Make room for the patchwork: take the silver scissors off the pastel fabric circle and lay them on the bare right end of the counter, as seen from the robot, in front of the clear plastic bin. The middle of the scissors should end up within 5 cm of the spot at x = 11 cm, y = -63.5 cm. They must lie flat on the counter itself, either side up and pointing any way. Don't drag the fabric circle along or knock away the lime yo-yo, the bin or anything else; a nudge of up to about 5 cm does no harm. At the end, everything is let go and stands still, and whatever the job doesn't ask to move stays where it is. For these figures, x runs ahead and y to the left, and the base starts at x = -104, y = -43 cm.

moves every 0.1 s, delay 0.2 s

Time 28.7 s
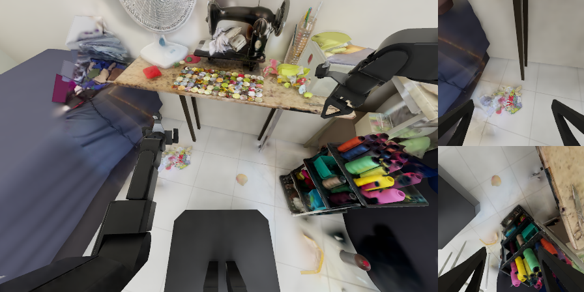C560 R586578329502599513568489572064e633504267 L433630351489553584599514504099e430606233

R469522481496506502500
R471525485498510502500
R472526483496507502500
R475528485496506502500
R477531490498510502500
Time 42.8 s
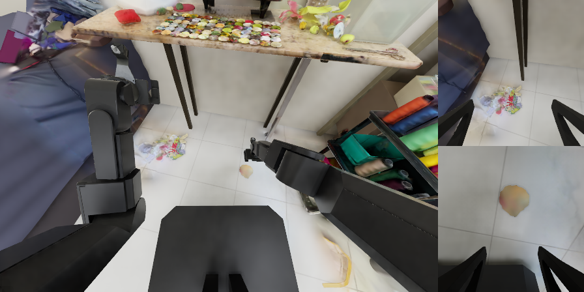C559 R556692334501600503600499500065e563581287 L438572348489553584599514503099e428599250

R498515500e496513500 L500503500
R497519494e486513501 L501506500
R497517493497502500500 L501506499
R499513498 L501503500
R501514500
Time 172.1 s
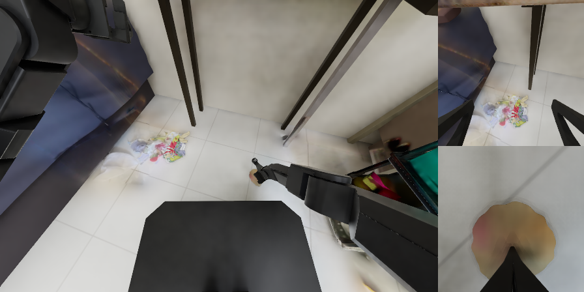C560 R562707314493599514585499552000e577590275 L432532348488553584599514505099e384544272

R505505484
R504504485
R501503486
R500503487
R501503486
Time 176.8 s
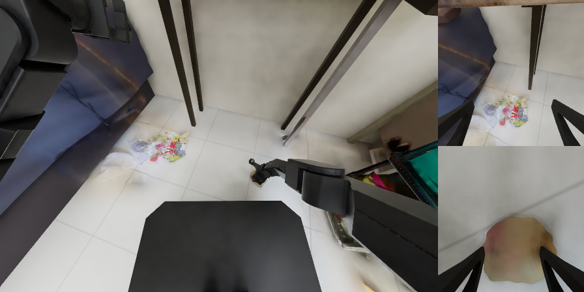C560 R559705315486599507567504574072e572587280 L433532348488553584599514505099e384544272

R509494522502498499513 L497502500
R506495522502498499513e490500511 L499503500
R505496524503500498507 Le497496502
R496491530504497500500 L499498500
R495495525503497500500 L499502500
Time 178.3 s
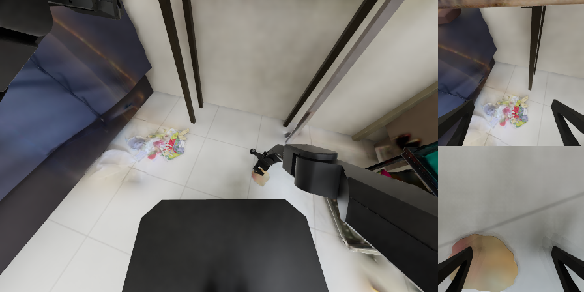C560 R564697328490599507561500579099e569582288 L434524348489553584599515504099e382531274

R477496488501498505500 L500498500
R476496494501499505500
R479495498501500505500
R488494500501501503500
R492495498
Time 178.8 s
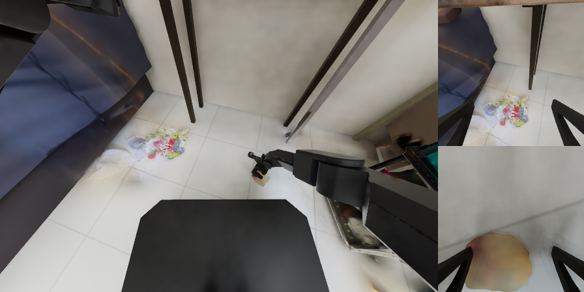C560 R560696323490599508559500581099e582582283 L434523348489553584599514504099e382530274

R494496499
R493497501
R492497503
R493497501
R493497500
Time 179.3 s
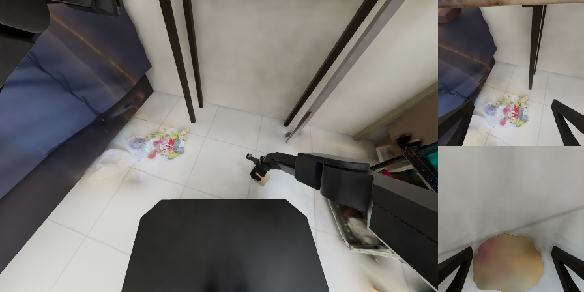C560 R558696320489599508559500581099e585582282 L434523348489553584599514504099e382530274

R493497500
R496496504
R496496506
R498496507
R498495508
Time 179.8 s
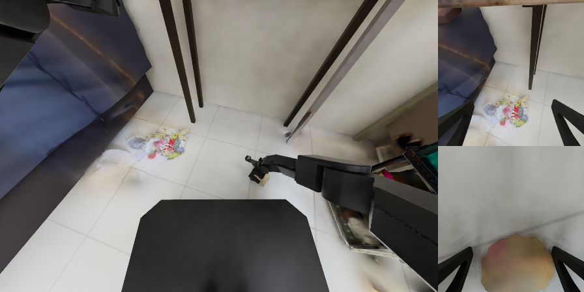C560 R556697317489599507559501581099e585583280 L434523348489553584599514504099e382530274

R498496507
R499496508
R499496507
R500497506
R499498504
R500498504
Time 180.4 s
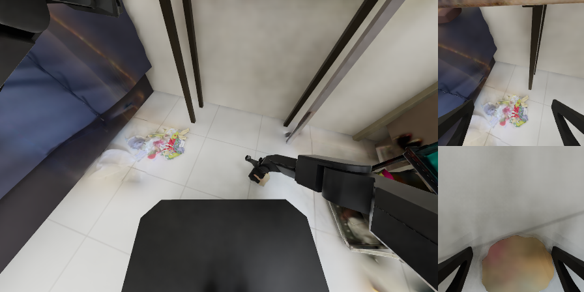C560 R556697317488599507560501580099e586583280 L434523348489553584599514504099e382530274

R499499504
R500499504
R501499503
hold
hold
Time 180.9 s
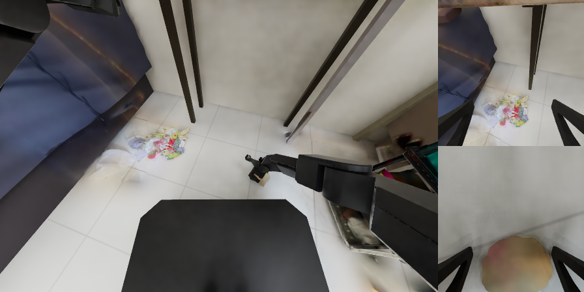C560 R556696318488599508560501580099e586583281 L434523348489553584599514504099e382530274

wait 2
R500502502
R500503503
R501504504
R502505504
R498506502
R495506500
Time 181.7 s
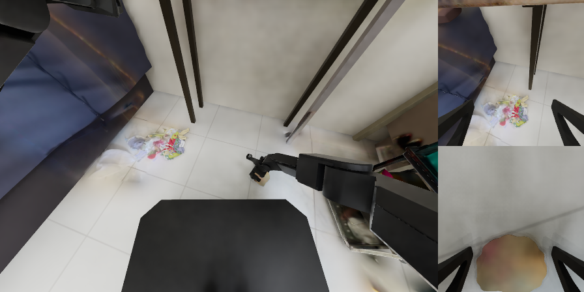C560 R557696319488599509560501580099e586582281 L434523348489553584599514504099e382530274

R497505499
R499505499
R498505499
R497505499
R496504498
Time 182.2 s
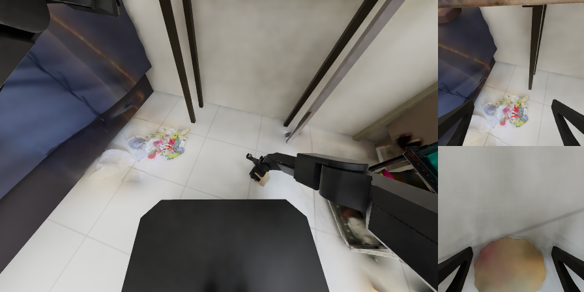C560 R557697320487599509561501579099e584583281 L434523348489553584599514504099e382530274

R497504498
R498504498
R498505498
R498504498
R499504498
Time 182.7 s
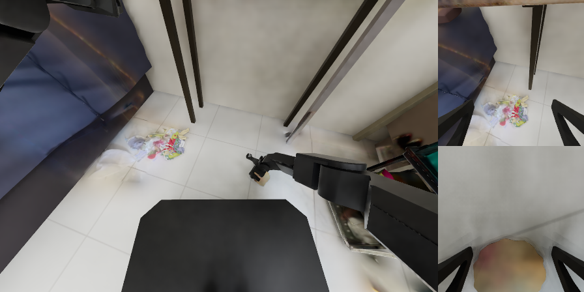C560 R557697320487599509561501579099e583583282 L434523348489553584599514504099e382530274

R501504498
R501504498
R499503498
R500503498
R500503499
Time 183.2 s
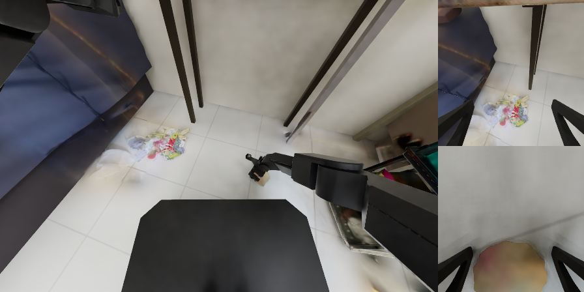C560 R556698320488599509561501579099e582583282 L434523348489553584599514504099e382530274

R500502500
R500502500
R500502500
R500503500
R500502500
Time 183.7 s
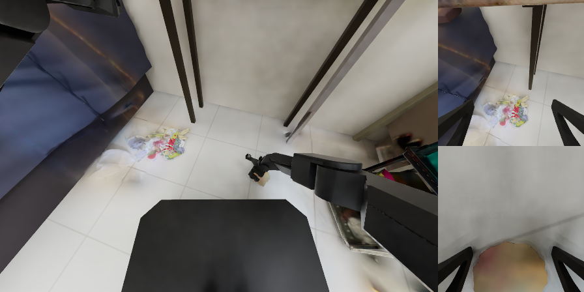C560 R556698320488599509561501580099e581584282 L434523348489553584599514504099e382530274

R500500500
hold
hold
hold
hold
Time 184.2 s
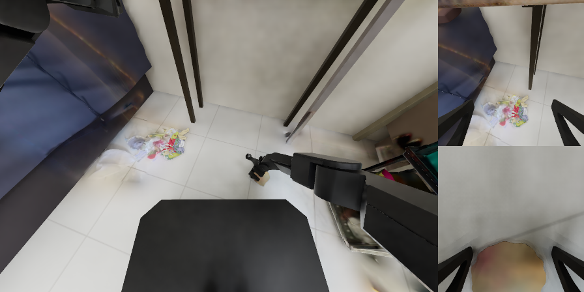C560 R557698321488599509561500579099e581583282 L434523348489553584599514504099e382530274

hold
hold
R502501500
R502501500
R503501500
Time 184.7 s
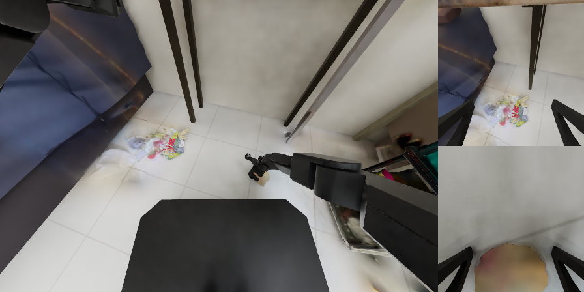C560 R556698320487599509560501580099e581583282 L434523348489553584599514504099e382530274

R502501500
R501501499
hold
R499501498
R499502498
R499502498
R500502497
R500503497
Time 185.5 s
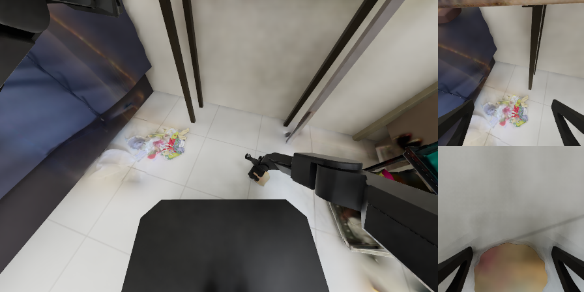C560 R556698321487599509560500580099e581583282 L434523348489553584599514504099e382530274

R499503497
R500503498
R500503499
R500502500
hold
R500502500
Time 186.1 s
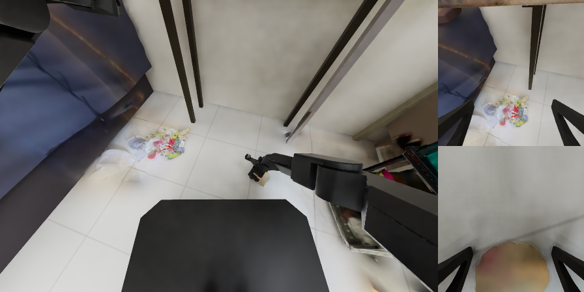C560 R556698320487599509560501580099e582584282 L434523348489553584599514504099e382530274

hold
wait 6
R498501500
hold
hold
hold
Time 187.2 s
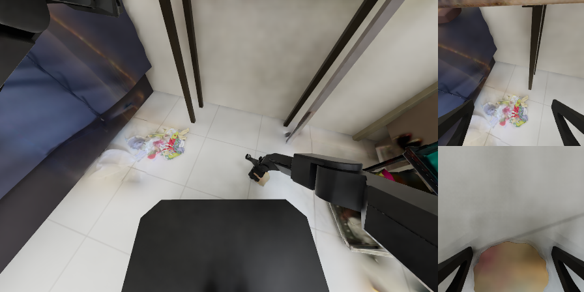C560 R556698320488599509560500580099e581584282 L434523348489553584599514504099e382530274

hold
hold
R500502500
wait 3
R501502499
R501502499
R501502499
R501502499
R501502499
R501502499
R501502499
R501502499
R501502499
R501502499
R501502499
R501502499
R501502499
R501502499
R501502499
R501502499
R501502499
R501502499
R501502499
R501502499
R501502499
R501502499
R501502499
R501502499
R501502499
R501502499
R501502500
R501502499
R501502500501500499500
R501502499
R500502498
R500502498
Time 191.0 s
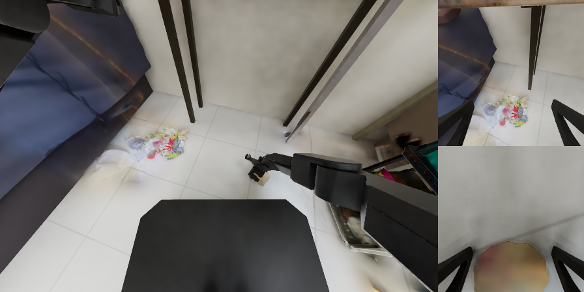C560 R556698320488599509561500580099e581584282 L434523348489553584599514504099e382530274

R501502498
R500502498
R500502498
R500502498
R500502498
R500502498
R500502498
R500502498
R500502498
R500502498
R500502498
R500502498
R500502498
R500502498
R500502498
R500502498
R500502498
R500502498
R500502498
R500502498
R500502498
R500502498
R500502498
R500502498
R500502498
R500502498
R500502498
R500502498501499499500
R500502498
R501503497
R502503497
R502503497
R502503497
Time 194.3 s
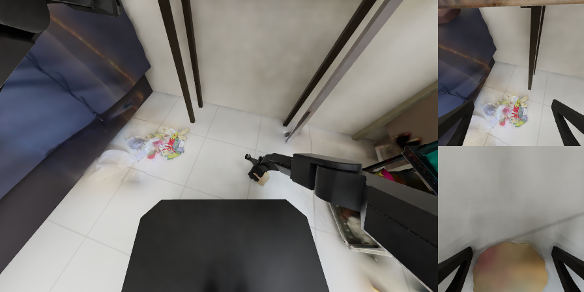C560 R556698320488599510561499580100e581584282 L434523348489553584599514504099e382530274

R502503497
R502503497
R502503497
R502503497
R502503497
R502503497
R502503497
R502503497
R502503497
R503503496
R504503495
R505503495
R505503494
R505503493
R504503492
R505503491
R506503491
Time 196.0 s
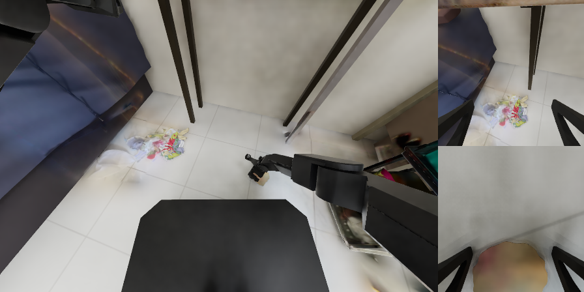C560 R556698320488599511561498579100e582584281 L434523348489553584599514504099e382530274

R507503490
R508504491
R509503491
R510503490
R510503490
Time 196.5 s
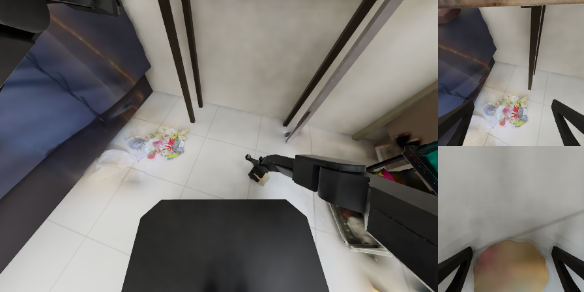C560 R556698320488599512561498579100e583584281 L434523348489553584599514504099e382530274

R511503491
R510503492
R511503492
R511503492
R511503493
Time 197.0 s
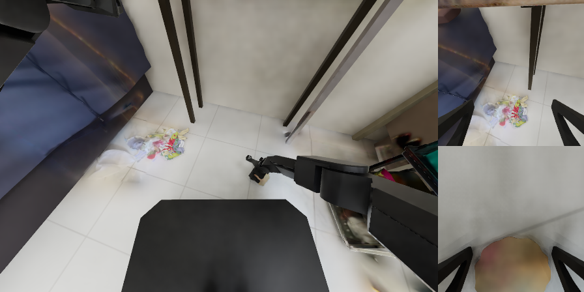C560 R557698319487598512561498579100e585584280 L434523348489553584599514504099e382530274

R510503493
R510503494
R510503494
R510503494
R509503494
R509503494
R507503495
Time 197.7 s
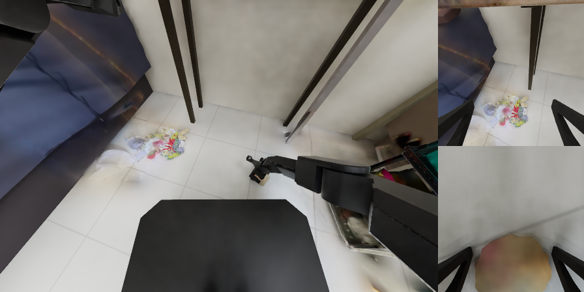C560 R557698318487598512560499580100e585584280 L434523348489553584599514504099e382530274

R506503496
R505503497
R503503497
R503503497
R503503497
R503503497
R503503497499500499500
R503503498
R504503497
R505503496
R506503496
R506503495
R507503495
R506503494
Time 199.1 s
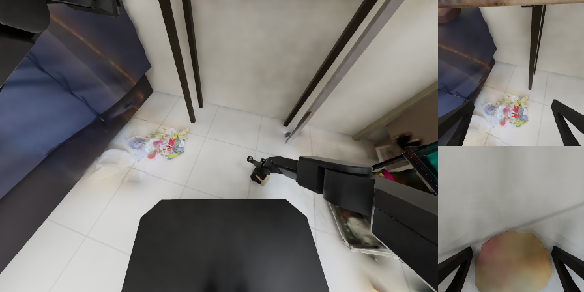C560 R558698317488599511560499580100e586584279 L433523348489553584599514504099e382530274

R506503495
R505503495
R505503495
R505502494
R505503495
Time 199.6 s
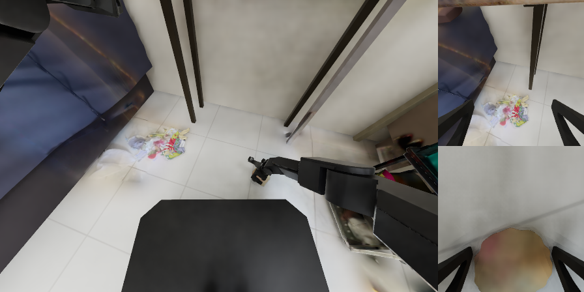C560 R560698316487599511560499580100e587583279 L434523348489553584599514504099e382530274

R503502497
R502503498
R502502498
R502502498
R502502498
R502502498
R502503498
R502503498
R502502498
R502502498
R502502498
R502502498
R502503498499500500500
R502503498
R502503499
R502503499
